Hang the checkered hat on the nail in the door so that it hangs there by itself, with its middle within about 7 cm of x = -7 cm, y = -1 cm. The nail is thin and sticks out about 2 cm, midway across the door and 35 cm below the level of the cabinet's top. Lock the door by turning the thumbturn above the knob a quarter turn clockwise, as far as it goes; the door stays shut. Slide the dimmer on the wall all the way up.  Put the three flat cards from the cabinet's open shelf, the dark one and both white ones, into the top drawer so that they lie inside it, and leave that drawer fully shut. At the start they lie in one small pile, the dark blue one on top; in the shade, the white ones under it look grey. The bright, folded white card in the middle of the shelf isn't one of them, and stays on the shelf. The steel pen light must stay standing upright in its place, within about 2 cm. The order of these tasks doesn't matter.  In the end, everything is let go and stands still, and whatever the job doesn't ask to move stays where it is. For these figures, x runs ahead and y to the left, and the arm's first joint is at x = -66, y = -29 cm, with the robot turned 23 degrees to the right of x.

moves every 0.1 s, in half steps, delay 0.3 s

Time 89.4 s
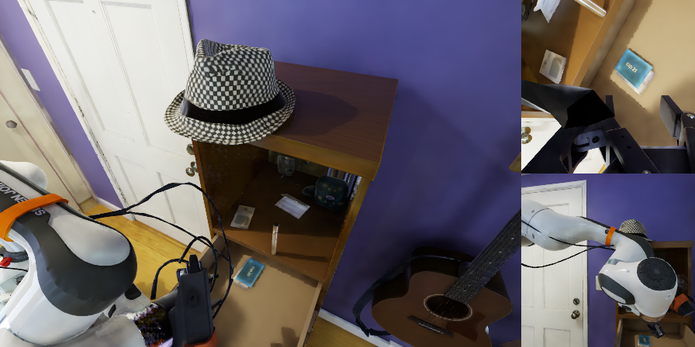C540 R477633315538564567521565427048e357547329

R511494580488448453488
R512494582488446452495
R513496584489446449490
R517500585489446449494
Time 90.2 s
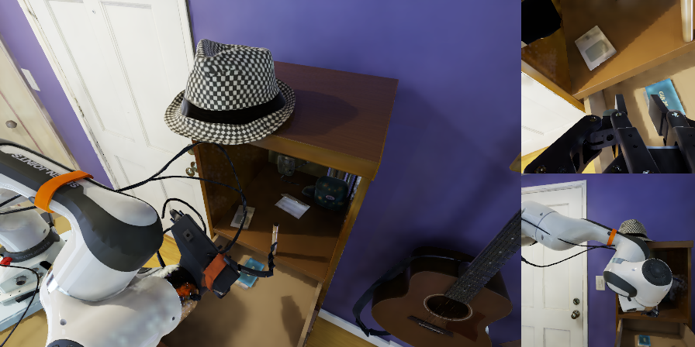C540 R480629336529558576576534445027e359547331

R544518598500450458492
R546516584502456464500
R540512557503470474500
R533508534503480480500
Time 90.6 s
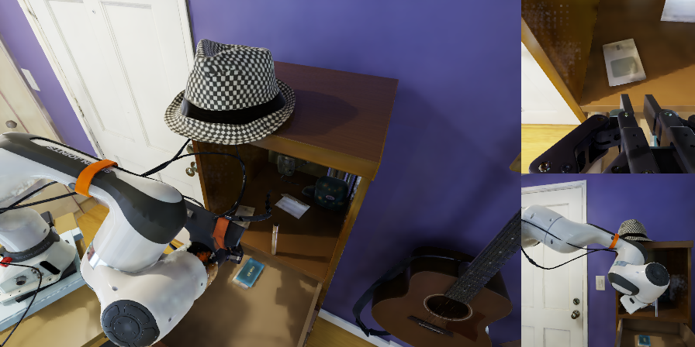C540 R482631354518556581595510472016e363550331

R525504513503490489500
R520500503504494493500
R516500499503498495500
R517500501
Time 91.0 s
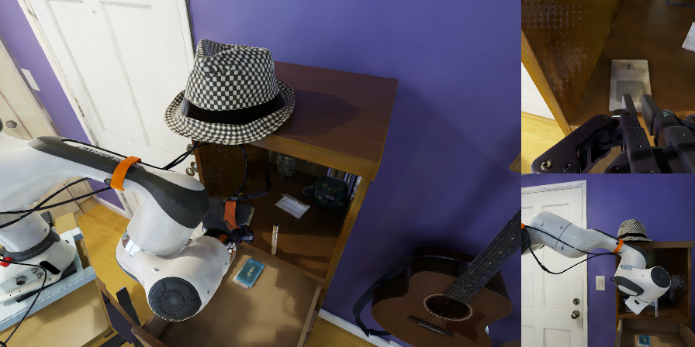C540 R485633360514555583598501482014e366552331

R515500502
R515500502
R513502502
R511502501
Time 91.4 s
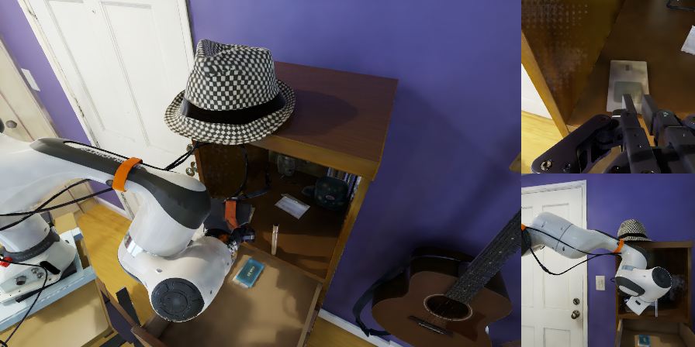C540 R485633360515554583598500482014e367553330

R506502500
R504502499
hold
hold
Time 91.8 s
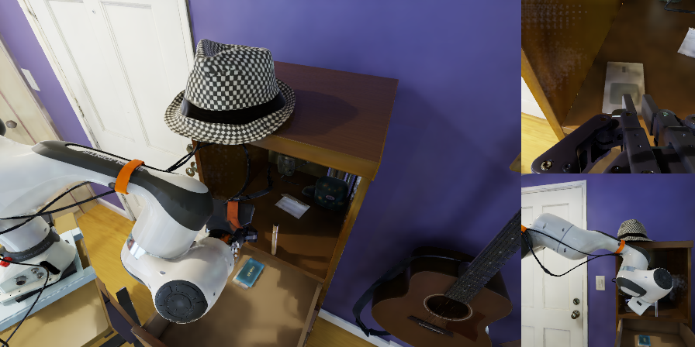C540 R487633360515553583598500483014e368554329

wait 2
R509504529500496500500
R519508555500494500500
R528512579500492500500
R535516590500492500500
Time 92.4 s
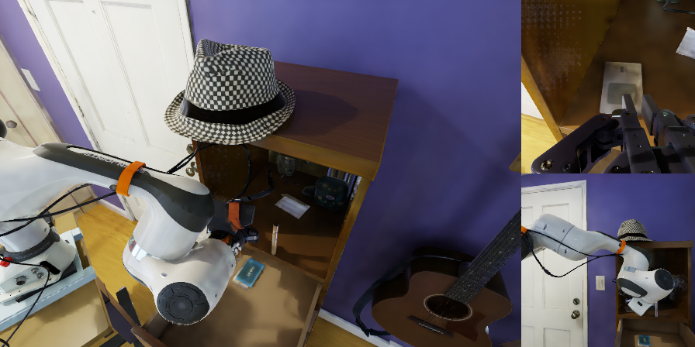C540 R487633361515553584599500483014e369555330

R540518590499492502500
R540520586499494502500
R536518571499496504500
R532518557499496504500
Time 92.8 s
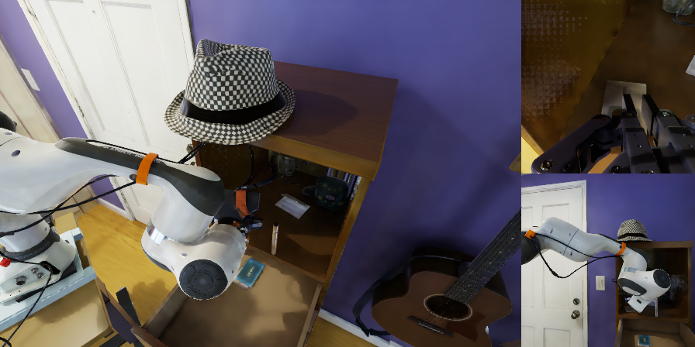C540 R491634375509553584600498491014e373557332

R526518546501498504500
R523520541501498504500
R519524528
R516528518
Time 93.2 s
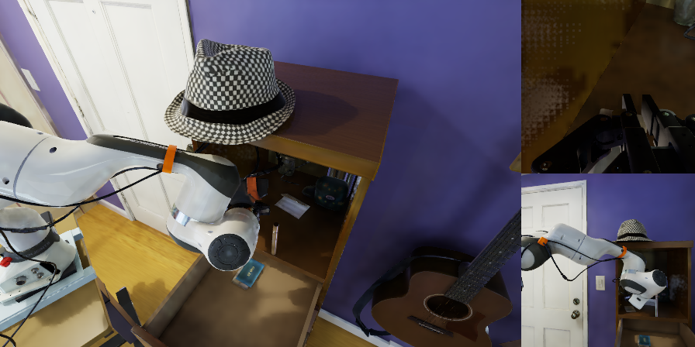C540 R494637385505553585600498496014e377561334

R513528509
R510526505
R509522502
R508520500
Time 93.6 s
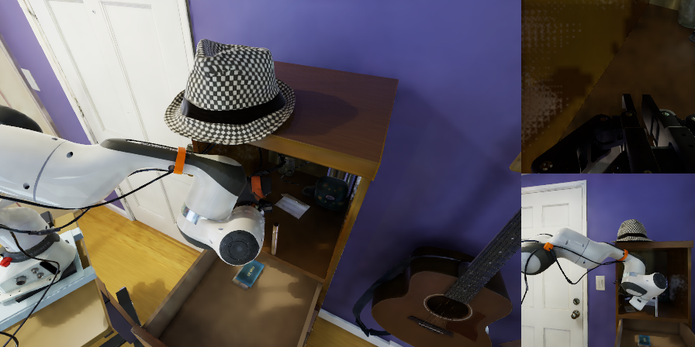C540 R494640388503552585600499497014e380563334

R508514500
R509510502
R502508491
R496508480
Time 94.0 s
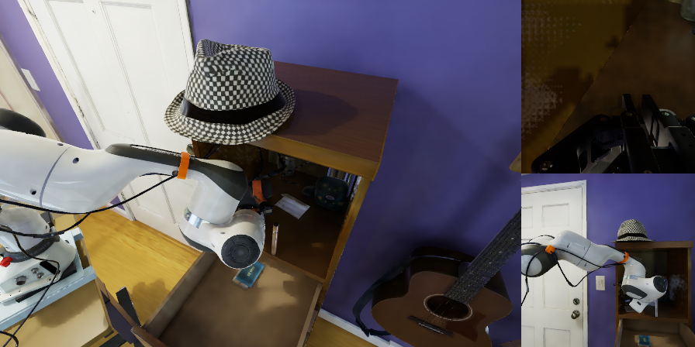C540 R495642388503552585600499497014e380564334

R491508471
R487508462496506501500
R480508456496506501500
R476508455496506501500
R470508455496506501500
R464510456497506503500
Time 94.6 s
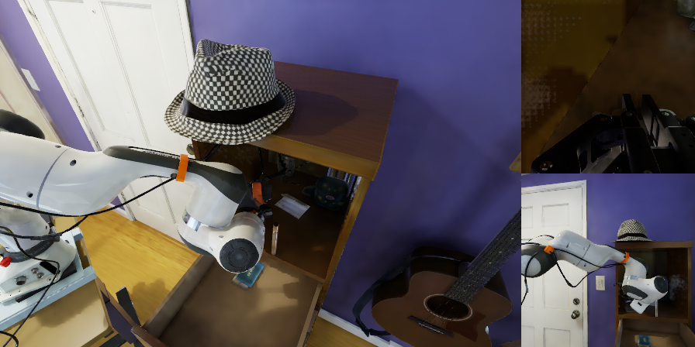C540 R495642385505552585600499495014e380564333

R465510467497506503500
R464510469497506503500
R465510473
R465510473
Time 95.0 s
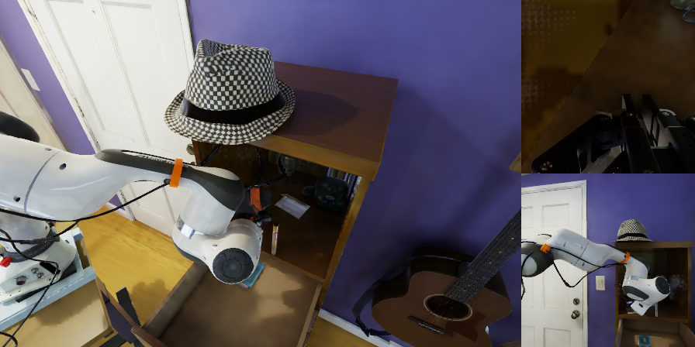C540 R494642380507553585600499492014e378564332

R468510478
R468510478498506501500
R468510478
R467510474498506501500
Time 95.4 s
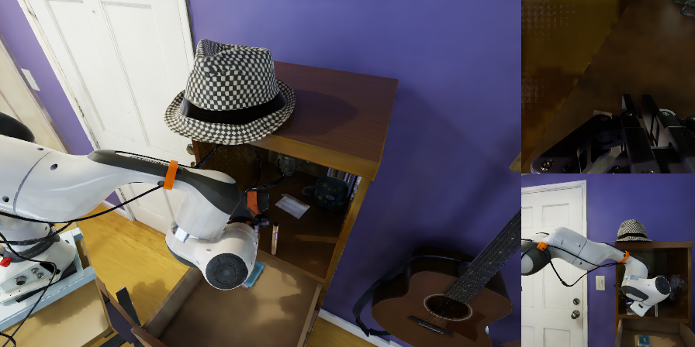C540 R493642377508553584600499491014e377562331

R467510474499506502500
R471510479499506502500
R475510485
R476510490
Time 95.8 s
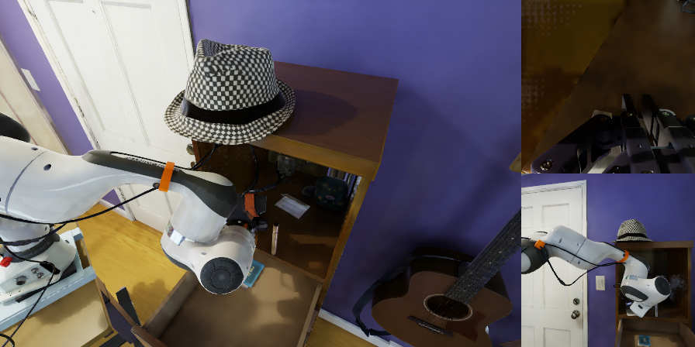C540 R492642374508554584600499490014e376561330

R477510492
R477510492
R477510492
R479510494
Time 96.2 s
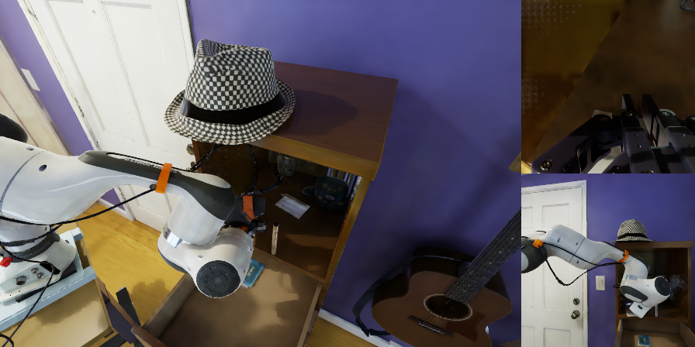C540 R491642374509554584599500490014e375561330

R482510497
R488510502
R492510502
R495510504
